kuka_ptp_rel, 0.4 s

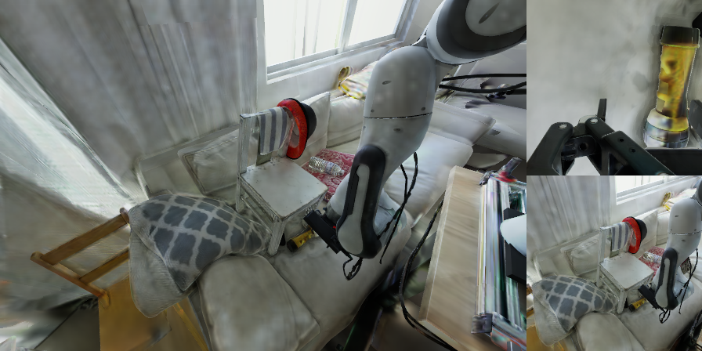R joints 5 69 16 -126 27 206 85, 412 141 121, 15 9 -99, 97 -21 13, 76. Camera 323 516 790, 52 -51 -68, -74 -67 -6

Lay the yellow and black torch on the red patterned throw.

PTP_REL {A1 -0.01, A2 2.63, A3 0.64, A4 3.66, A5 -0.17, A6 0.34, A7 -0.18}
GRIP(75.6)
